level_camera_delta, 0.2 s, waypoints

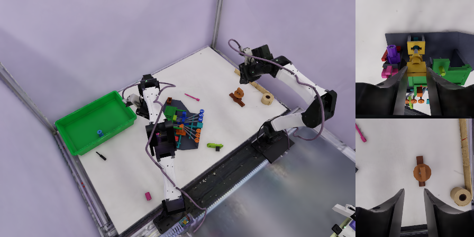R 337 846 805, -31 76 58, 87 -1 48, 32. L -125 919 615, -24 97 6, 20 -1 98, 31. Camera 1055, 0 83 55, 100 0 0

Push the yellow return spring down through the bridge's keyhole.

R500500500500500500499 L500507500500501500469
